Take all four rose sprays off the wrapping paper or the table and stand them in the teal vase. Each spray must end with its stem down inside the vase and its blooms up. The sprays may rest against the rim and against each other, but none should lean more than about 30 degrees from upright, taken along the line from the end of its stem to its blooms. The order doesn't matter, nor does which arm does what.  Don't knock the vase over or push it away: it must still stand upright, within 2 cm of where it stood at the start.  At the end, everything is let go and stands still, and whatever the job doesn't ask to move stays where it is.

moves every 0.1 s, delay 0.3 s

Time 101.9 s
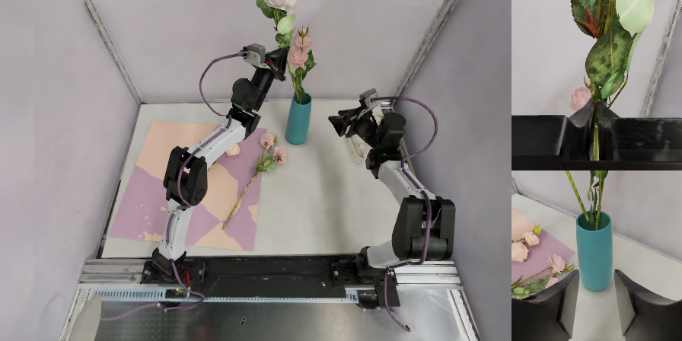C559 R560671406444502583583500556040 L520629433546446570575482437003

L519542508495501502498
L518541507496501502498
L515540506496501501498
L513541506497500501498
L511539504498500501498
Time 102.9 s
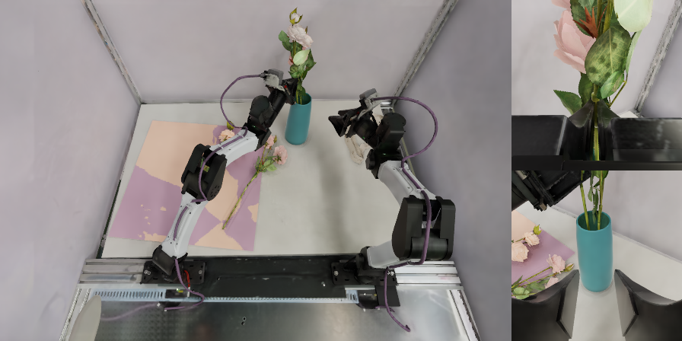C559 R560671406444502583583500556040 L533664440553463576576480437003

L501515498
L500510498
L500506498
L500502498
L500501498
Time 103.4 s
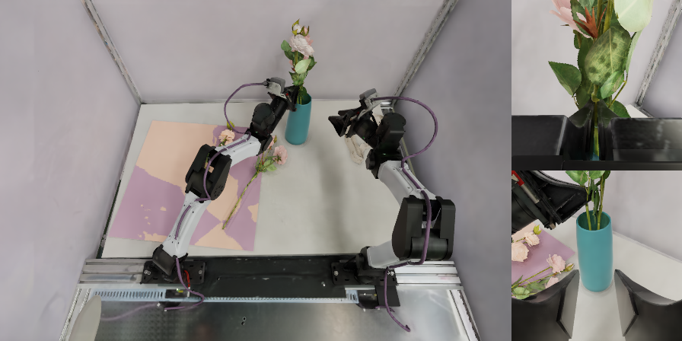C559 R560671406444502583583500556040 L535672440554464576575480437003

L500501498
L500502498
L500502498
hold
hold
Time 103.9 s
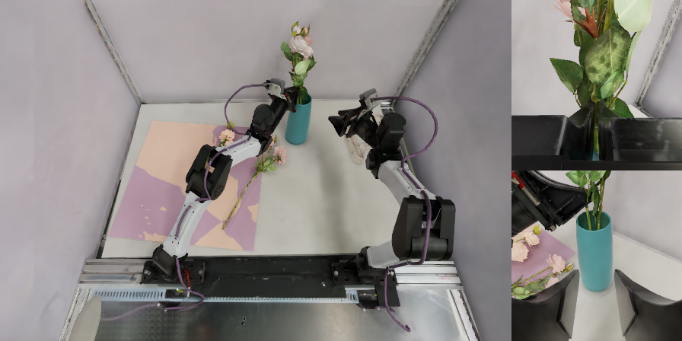C559 R560671406444502583583500556040 L534672440553463576575480437003

hold
hold
R500500500500499500506 L500500500499500501538
R500500500500499500506 L501500500499500501538
R500500500500500500505 L501500500499500501532
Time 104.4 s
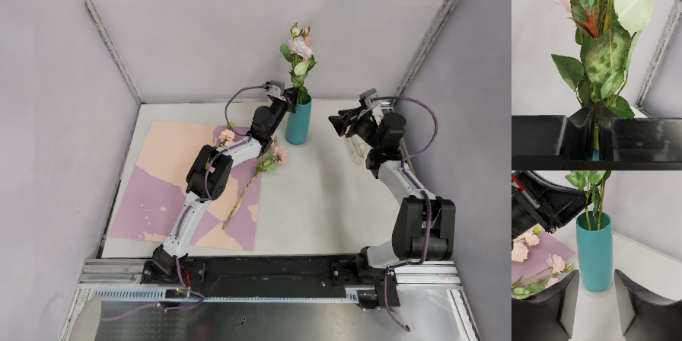C559 R560671406444502583583500556040 L534673440552462576576480438003

hold
hold
hold
hold
L497499498
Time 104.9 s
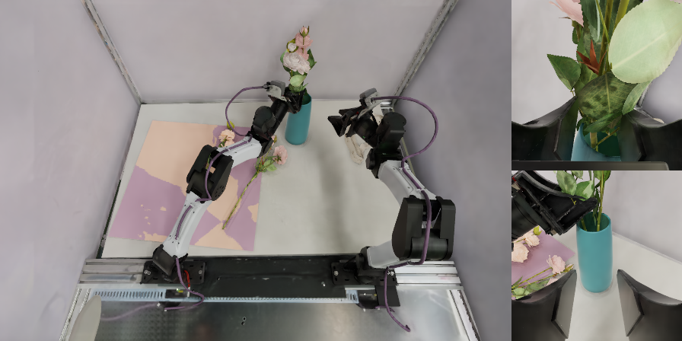C559 R560670406444502583583500556046 L535673439553462576576480438040

L495497495
L489493486
L482483476
R497503501497501501500 L474474466500500501500
R494504503495503501500 L469468460499500503500
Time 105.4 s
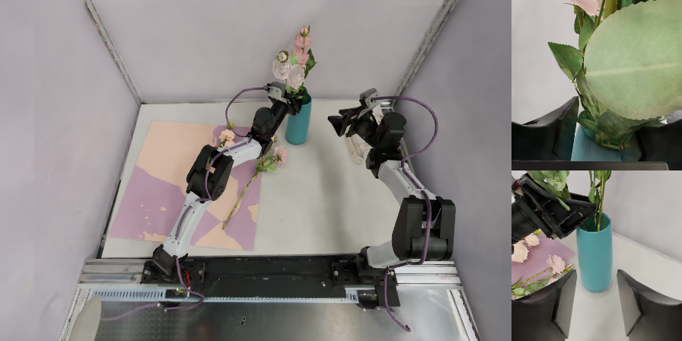C559 R560670406444502583583500556046 L535676439553465577576480438040

R484506505488506503500 L465466459495500507500
R477506508483510504500 L462465461492500511500
R465508504476513506500 L458475466488500517500
R461513500470516506500 L456491470484500521500
R462518492464520507500 L450511476480499525500
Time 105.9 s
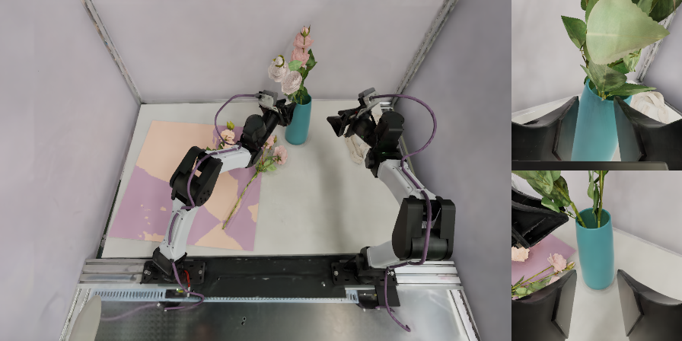C559 R558671407446506584584505554046 L525677427556477580578480440040

R465521485461522507500 L445528479476498528500
R468523477460524507500 L441537478474498529500
R470528472459525507500 L439540475473498529500
R471530467459526506500 L437539471473499527500
R471528463460527506500 L435537469473499526500
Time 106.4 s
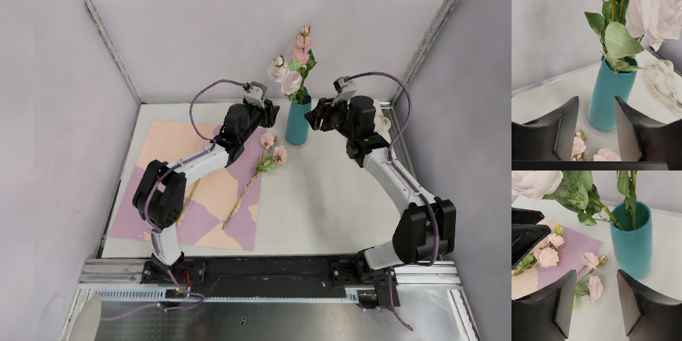C559 R539668405455526585588527538046 L509672417555504583583489445040

R472528460462528504500 L434535467473499524500
R472528459463530503500 L434531466474498523500
R472535461465531500500 L435527465474498521500
R471541464466532497500 L435524464474498519500
R471555470469531493500 L436526464473498517500
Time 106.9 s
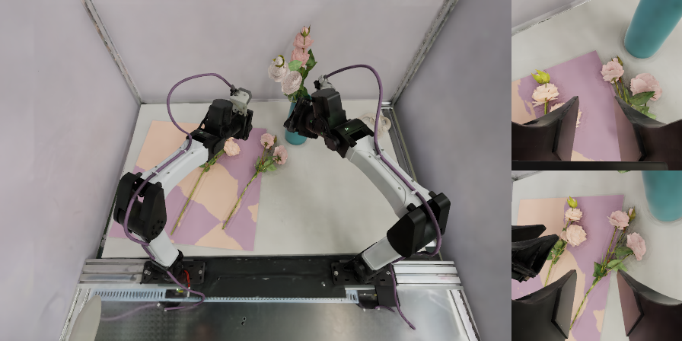C559 R523669393469556577589546502046 L486687409543548577587500452040

R471563474471529489500 L437529464472497515500
R473575481475525486500 L442536464471497513500
R475581487479521484500 L446543465470496511500
R481583491483517483500 L453551467470495508500
R484580494486513483500 L457556468470494506500
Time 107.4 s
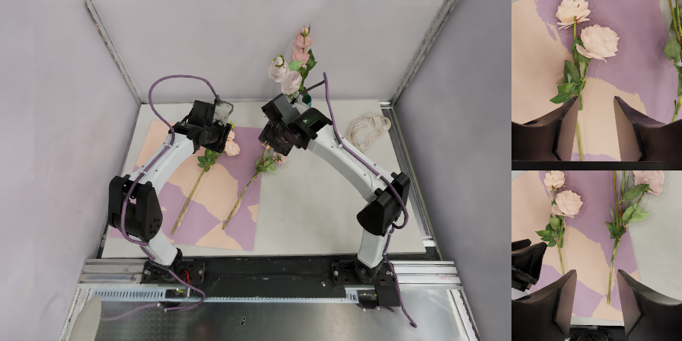C559 R505681382487581558583541461046 L461700398523578558590506456040

R491565496490509485500 L467549471476495504500
R495553497493506487500 L474542473480496502500
R502532496496503490500 L486528480486498500500
R505517497499502492500 L493515488491499499500
R507508497500501493500 L497508493495499498500
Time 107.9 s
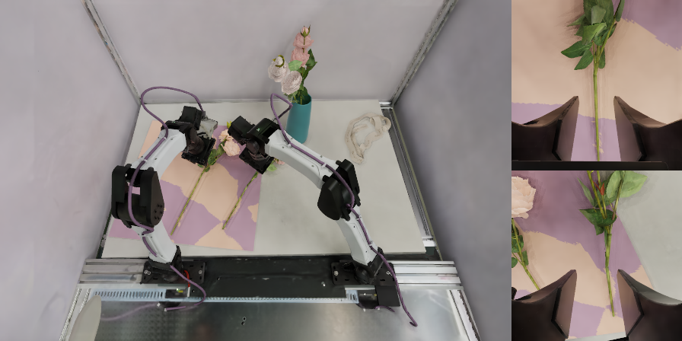C559 R494709380507592539579519442046 L444716389509594532592504462040

R507506497500500493500 L498505493496500498500
R507507497500500493500 L498505494496500498500
R507508496500499493500 L498505493496500498500
R507509496499499493500 L498505494496499498500
R505509497499499495500 L499505495496499499500
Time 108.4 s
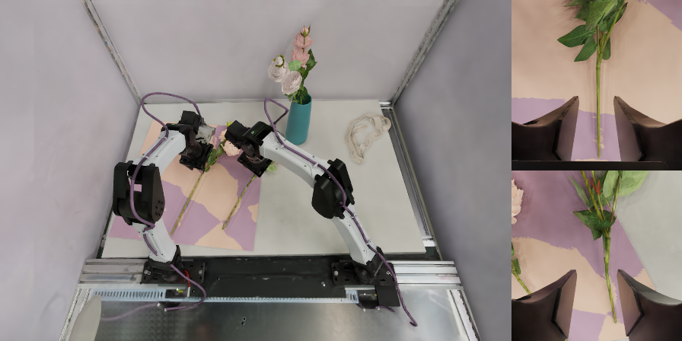C559 R493713380510592538578517439046 L442720386508596527593503463040

R504508498499500496500 L500504496
R503504500 L501502498
hold
L501498501
L501498501
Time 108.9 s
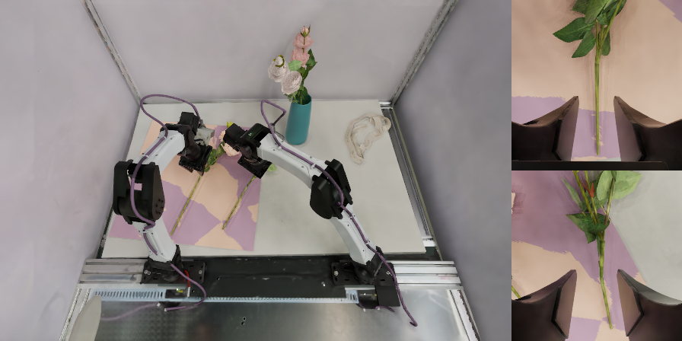C559 R494715380514591538579512440046 L441722385509597523593500463040

L501498502
L500498502
L500498502
L500498502
L500498502
L500498502
L500498502
L500498502
L500498502
L500498502
L500498502
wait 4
R500505500
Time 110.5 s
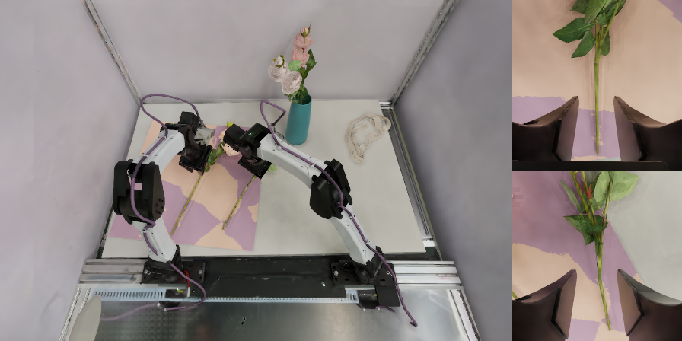C559 R495715380515591538579512440046 L441722385509597523593500463040

R500511501
R500522502
R500529503
R498530505
R496527507502500503500
R494519507503500504500
R494515506502500503500
R495508506502500503500
